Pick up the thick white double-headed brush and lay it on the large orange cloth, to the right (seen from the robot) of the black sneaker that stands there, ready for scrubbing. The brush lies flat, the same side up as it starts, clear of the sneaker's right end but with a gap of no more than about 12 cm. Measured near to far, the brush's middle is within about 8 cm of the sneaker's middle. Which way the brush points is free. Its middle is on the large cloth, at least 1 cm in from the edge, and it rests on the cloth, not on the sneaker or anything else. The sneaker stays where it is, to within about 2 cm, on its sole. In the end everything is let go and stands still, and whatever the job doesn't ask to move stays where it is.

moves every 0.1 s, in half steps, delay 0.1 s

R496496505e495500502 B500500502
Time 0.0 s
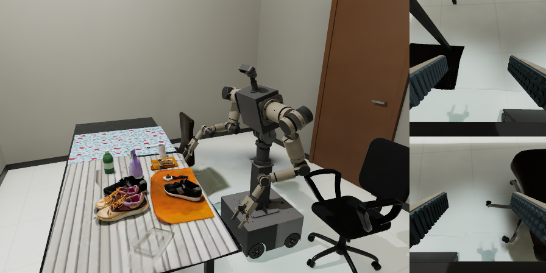C520 R454747782444580479466501594077e553688831 L546767588445581479463500593076e651689622 E500549

R481482516500502500500e482496515
R464464533497504501500e464492527
R451448546497506501500e453488540
R443430555497506501500e439480550
R440412563496504500500e433470558
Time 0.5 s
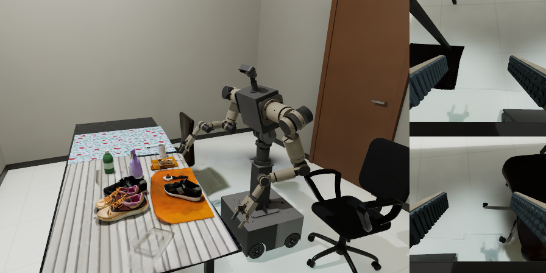C520 R444736792443580480470503595077e544685839 L546767588445581479463500593076e651689622 E500549

R445400567497504501500e430460566
R453390568e431450570
R466384568500500500500e437442570
R479380567e444434571
R494384566503498499500e456428571
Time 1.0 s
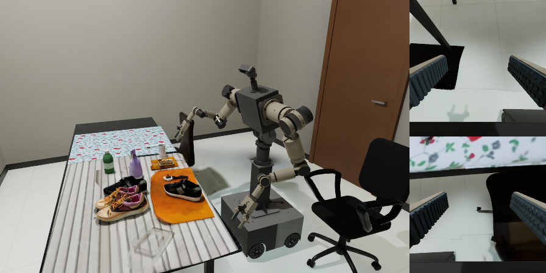C520 R434706810444580479471504596077e528671858 L546767588445581479463500593076e651689622 E500549

R510392564505496498500e465426566
R520402561507498498500e479430561
R528414557507498498500e489434553
R533430549507498498500e496444545
R531446542510498497500e499452536
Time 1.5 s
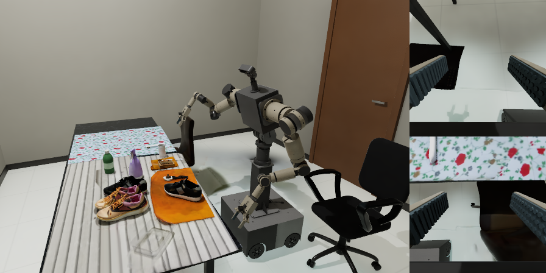C520 R442682826448584483468500595077e522654873 L546767588445581479463500593076e651689622 E500549

R525462531507498498500e501466526
R513478518e503482514
R504492506e500494504
hold
hold
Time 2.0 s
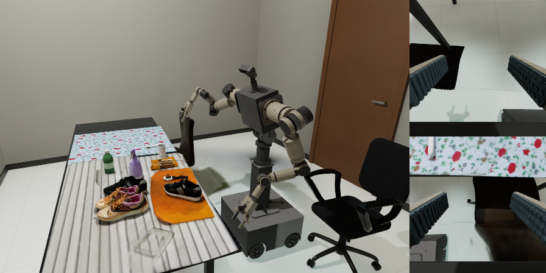C520 R445677830449584485467497594077e521648877 L546767588445581479463500593076e650689622 E500549

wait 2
B505500505
B510501510
B515502514
B518502517
B519503518
B519503519
B519503519
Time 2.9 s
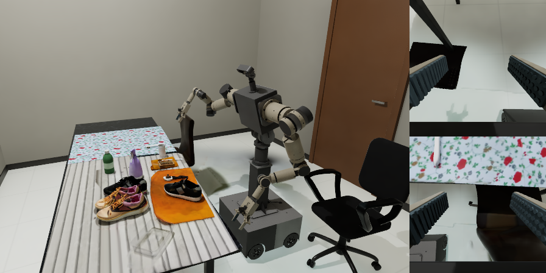C520 R437677822449584483464497593077e512648872 L546767583446581477460500592076e650689621 E500549

B519503519
B519503519
B519503519
B519503519
B519503519
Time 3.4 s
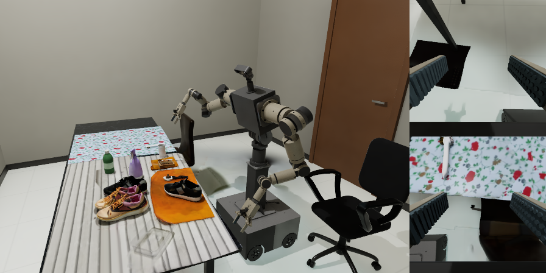C520 R428677811450584481460497591077e501648865 L548767578447581474456500590076e649689620 E500549

B519503519
B519503519
B519503519
B519503519
B519503519
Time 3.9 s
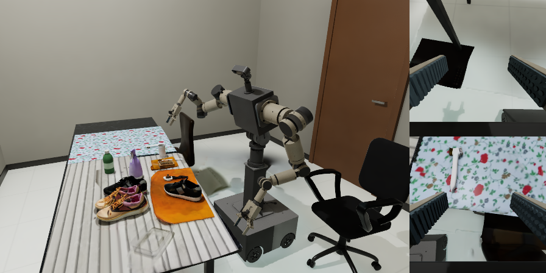C520 R419677800451584479456497590077e490648856 L549767572448581472452500588076e649689619 E500549

B519503519
B519503519
B519503519
B519503519
B519502519
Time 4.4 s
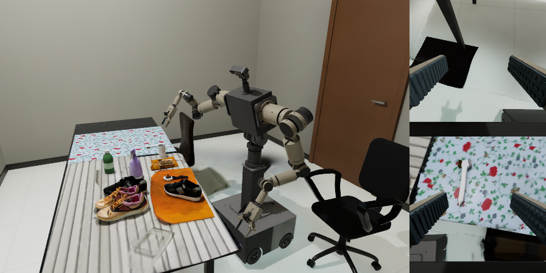C520 R411677788452584476452497588077e479648848 L551767566449581470448500586076e649689617 E500549

B519502519
B519502519
B514502514
B509502509
B505501505
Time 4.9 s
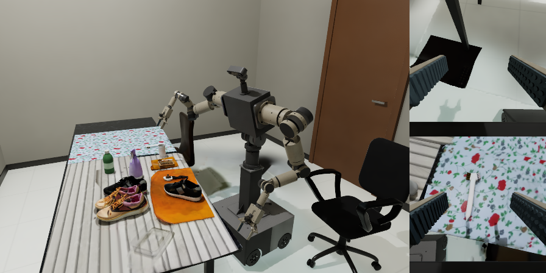C520 R404677778453584475448497586077e470648841 L553767561451581468445500583076e648689616 E500549

hold
hold
hold
hold
R487530491502504494500e494512484
R466598471501512484500e486540448
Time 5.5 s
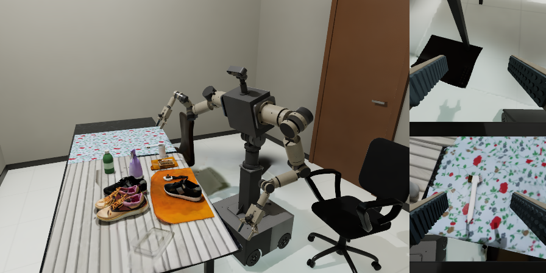C520 R402679776454585476449497586077e468650837 L553767561451581468445500583076e649689616 E500549

R465648454504516479500e488560423
R483624463508510484500e491544437
R497552482504502493500e496516473
R501510498
R500500500
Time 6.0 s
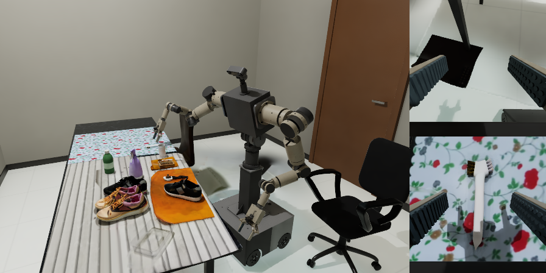C520 R397702769462591481456500590077e466658826 L554767561451581467444500583076e649689617 E500549

hold
hold
R499508502500500500475
R499512502500500500475
R500512500501500498482
R500512500
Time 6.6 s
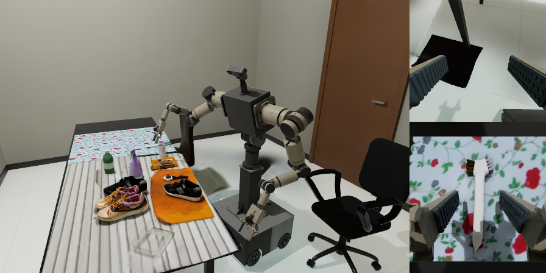C520 R397704769462591482456500590051e467658826 L554767561451581467444500583076e649689617 E500549

R499510502
R499510502
R500508500
R500506500e501494510
R500506500e501492510
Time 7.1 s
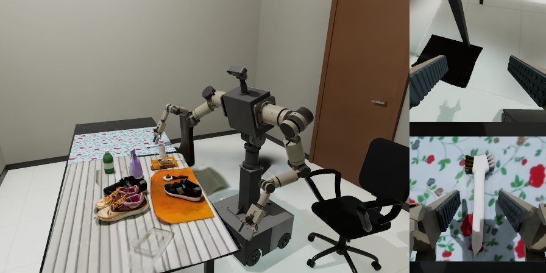C520 R397706769463591482456500590051e467659826 L554767561451581467444500583076e649689617 E500549

R501506503
R499506502
R499506502
R500506500
R500504500
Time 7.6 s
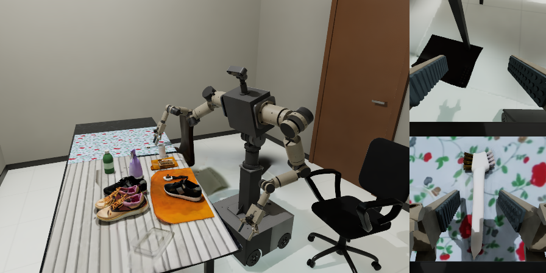C520 R397708769462591482456500590051e467658827 L554767561451581467444500583076e649689617 E500549

R500504500
R500506500
R500506500
R500504500e499492509
R500504500e499492509
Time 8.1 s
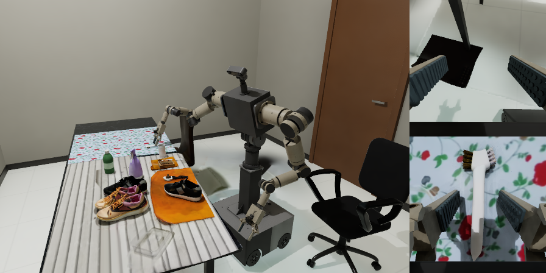C520 R397709769463591482456500590051e468658827 L554767561451581467444500583076e649689617 E500549

R501504503
R501504503
hold
hold
hold
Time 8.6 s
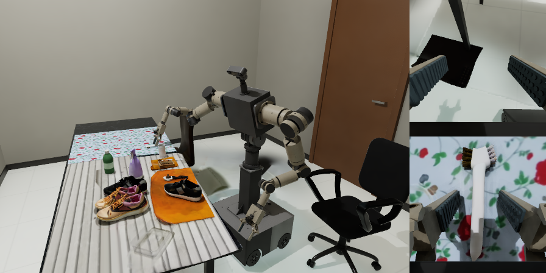C520 R397710769462591482456500590051e468657828 L554767561451581467444500583076e649689617 E500549

hold
R500500500500500500460
R500500500500500500460
R500500500500500500461
R500500500500500500480
R500500500500500500484
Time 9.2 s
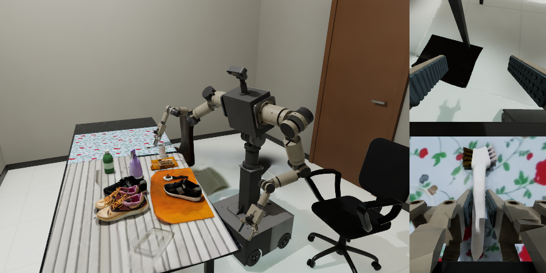C520 R397710769462591482456500590018e467657828 L554767561451581467444500583076e649689617 E500549

R500500500500500500484
R500500500500500500484
R502490497
R504478493
R504474491
R504474491
R504474493
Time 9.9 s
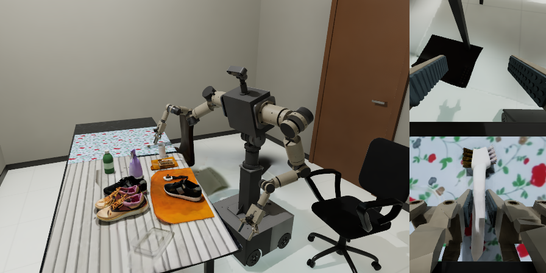C520 R398705768463591482456500590018e466656827 L554767561451581467444500583076e649689617 E500549

R504474493
R504472491
R502484494
R499496497
hold
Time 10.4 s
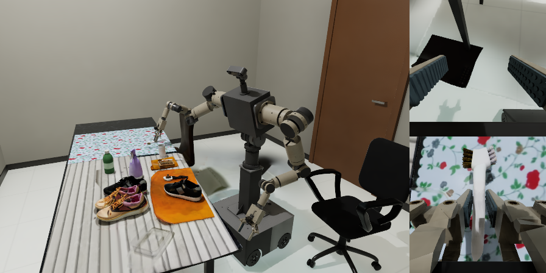C520 R398700767462591482456500590018e464656824 L554767561451581467444500583076e649689617 E500549

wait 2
R509486479494500501490e498506489
R528450428485500505490e491522456
R551412385474502507490e485536416
R567384374466504509490e486538393
R568380394461508508490e490532386
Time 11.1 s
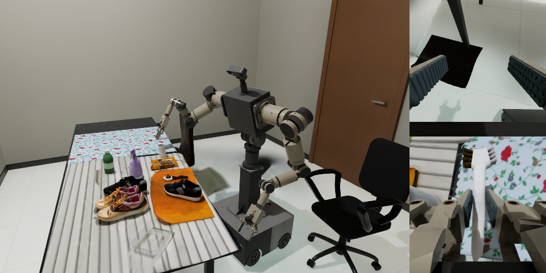C520 R409682747457584468458513590018e463661813 L553767561451581467445500583076e648689616 E500549

R559400426465510506490e497522401
R538440460477506502490e500510438
R513478484490502501490e501504477
R502496497
hold
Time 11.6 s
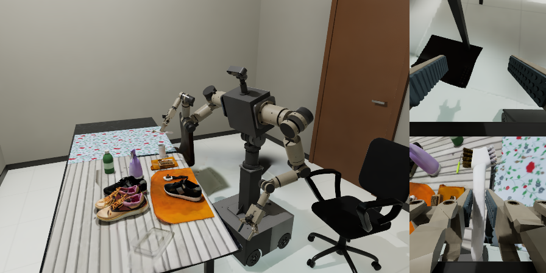C520 R417668736453576455462528588018e462665795 L553767561451581467444500583076e649689616 E500549

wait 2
B503505505
B506509510
B508514515
B509516517
B510517519
B510517520
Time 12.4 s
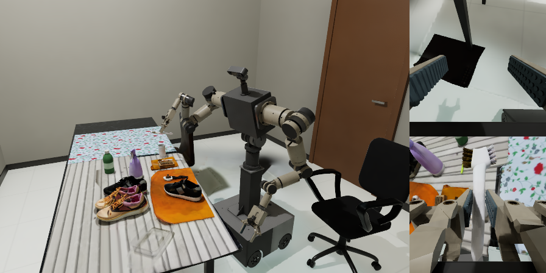C520 R417668728454576454460528587018e460665789 L558767556452581466442500582076e651689614 E500549

B510517519
B510517519
B509517519
B509517520
B509517520
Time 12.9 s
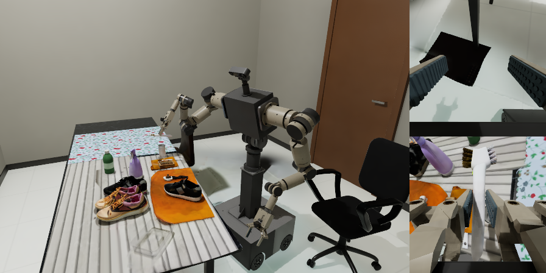C520 R418668714456576452456528585018e458665777 L566767548453581464439500579076e657689611 E500549

B510517520
B510517520
B510516519
B510516519
B510516519
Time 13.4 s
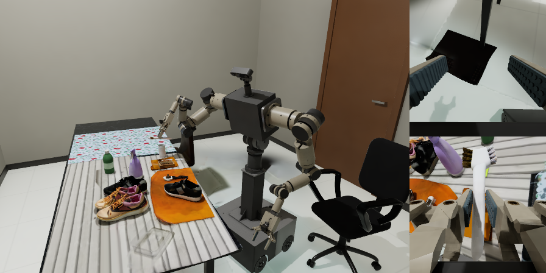C520 R419668700459576450452528583018e456665764 L574767541455581462435500576076e662689608 E500549

B510517519
B510517520
B510517520
B510517520
B510517519
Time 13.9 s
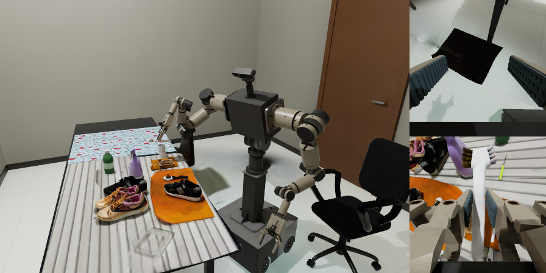C520 R420668686461576448449528581018e454665752 L582767534457581460432500573076e667689605 E500549

B510516519
B510516519
B510516519
B509517520
B509517520
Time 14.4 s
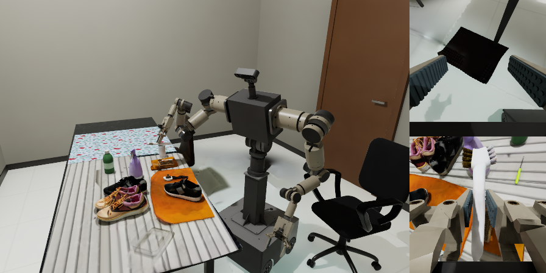C520 R422668672463576447445528579018e453665740 L591767528459581458429500570076e673689602 E500549

B510517520
B510517519
B510517519
B510516519
B510516519
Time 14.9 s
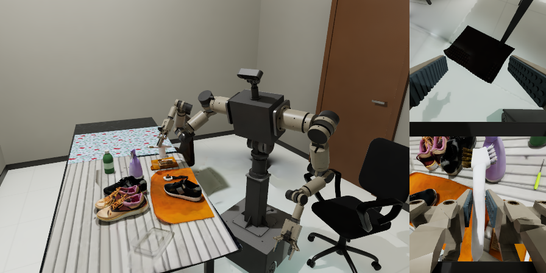C520 R425668658466576445442528576018e453665727 L600767522461581456426500567076e679689600 E500549

B510516520
B510516520
B510517520
B507512514
B505508509
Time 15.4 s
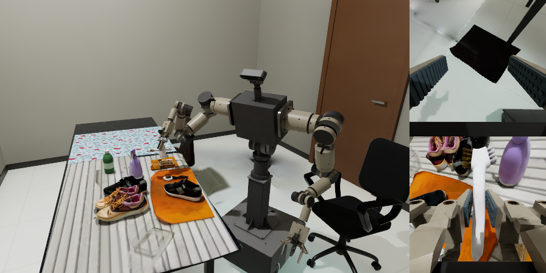C520 R428668645468576444438528573018e453665716 L609767517463581454423500563076e683689598 E500549

hold
hold
hold
hold
hold
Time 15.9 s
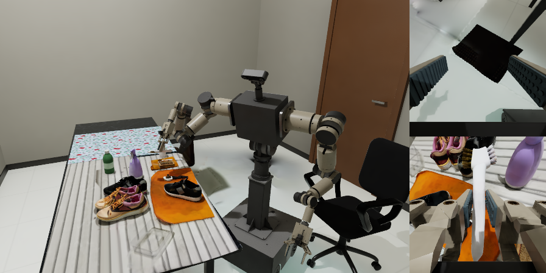C520 R429668642469576443437528572018e454666711 L612767516463581454422500562076e685689598 E500549

R498504494502502499490e502500493
R496518480503506495490e512506474
R499534462505510491490e527512454
R506550448508514488490e541516437
R516562440514516489490e556516423
R529570437518516490490e566512417
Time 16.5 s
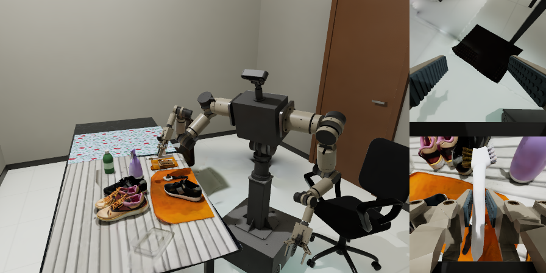C520 R429679631469583453449527582018e463668699 L611767516463581454422500563076e685689598 E500549

R544570440522514492490e577508418
R555564447524512498490e583502421
R561552455524508504490e585498430
R563540463522504505490e581492441
R557524471521502506490e570488453
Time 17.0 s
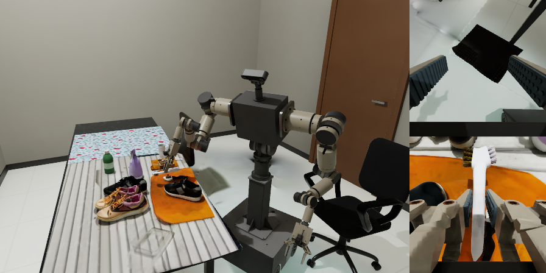C520 R443695618465591476459508591018e482669680 L611767516463581454422500562076e685689598 E500549

R543512480516500507490e552488465
R527506488508500504490e530494483
R512502495e512498495
hold
hold
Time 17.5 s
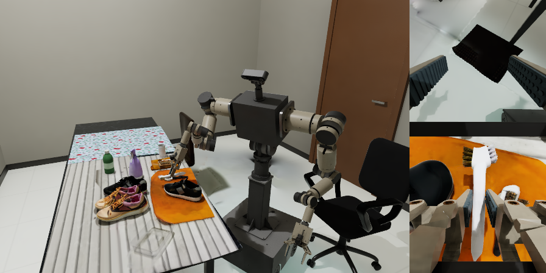C520 R449697615462591484460500592018e491667674 L612767516463581454422500562076e685689598 E500549

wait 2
R493510498
R489518496
R489518499
R490518500
R492516499501498502490e479506515
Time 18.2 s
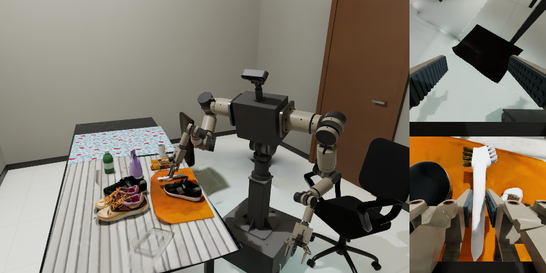C520 R447700615462591483460500592018e490668675 L612767516463581454422500562076e685689598 E500549

R492514499e476504515
R490512500
R492512499
R494512499
R494510499
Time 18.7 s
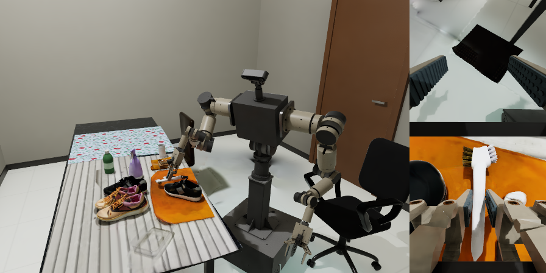C520 R445704614462591483459499591018e487669678 L612767516463581454422500562076e685689598 E500549

R496508501
R498508501
R500508500e488502510
R500508500e486502509
R497506500
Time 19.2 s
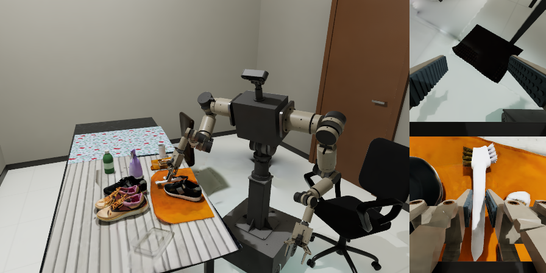C520 R444706614462591483459499591018e486670679 L612767516463581454422500562076e685689598 E500549

R500506500
R500506500
R498506501
R498506501
R500504500
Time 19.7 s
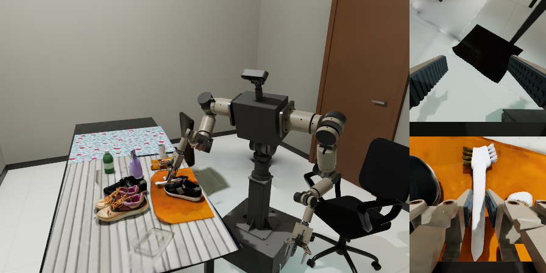C520 R444707614462591483459499591018e486670680 L612767516463581454422500562076e685689598 E500549

R500504500
R499506498
R500506500
R500504500
R500504500
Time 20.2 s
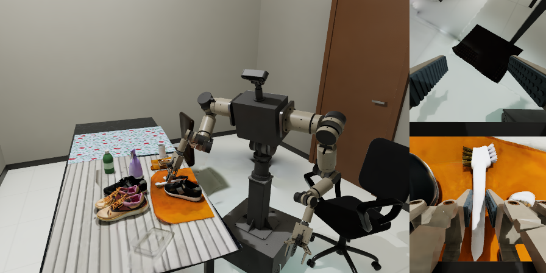C520 R444709614462591484459499591018e486670680 L612767516463581454422500562076e685689598 E500549

R498504501e491502508
R498504501e491502508
hold
hold
hold
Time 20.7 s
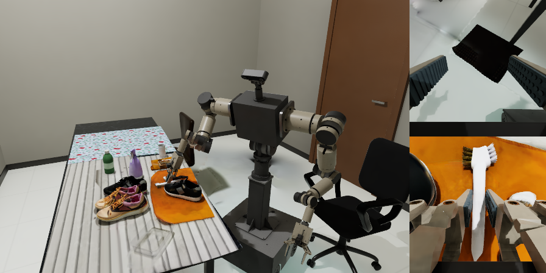C520 R443709615462591484459499591018e485671681 L612767516463581454422500562076e685689598 E500549

hold
R502500499498500501515
R502500499498500501515
R500502500500500500512
hold
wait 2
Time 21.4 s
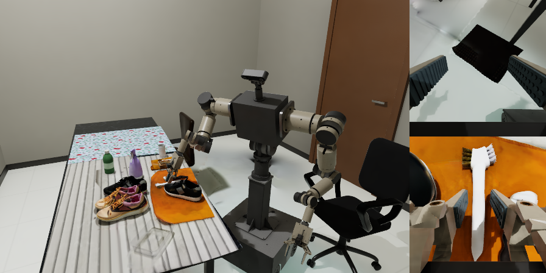C520 R444709614461591483459499591031e485670681 L612767516463581454422500562076e685689598 E500549

hold
R500488500
R503476500
R503472500
R503472500
R504474499
R502484499
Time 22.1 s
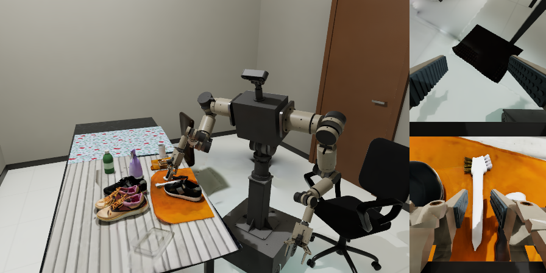C520 R444702615461591483459499591031e484669679 L612767516463581454422500562076e685689598 E500549

R504484502
R508478504
R508476501
R508474501
R508474501
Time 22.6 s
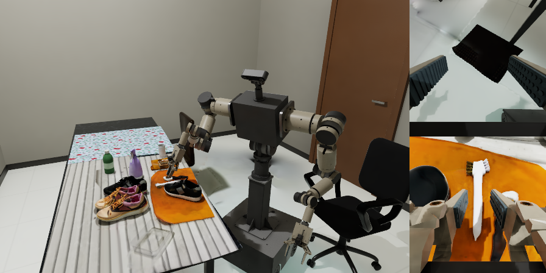C520 R446697616461591483459499591031e484667677 L612767516463581454422500562076e685689598 E500549

R507482499
R503494500
hold
hold
hold
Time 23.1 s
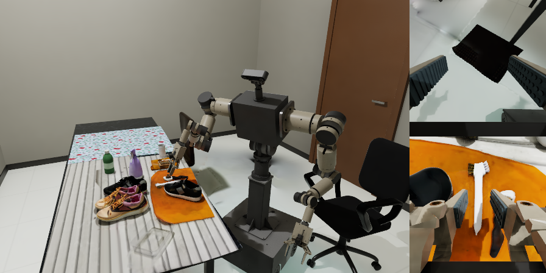C520 R447694616461591483459500591031e484666675 L612767516463581454422500562076e685689598 E500549

hold
hold
hold
hold
hold
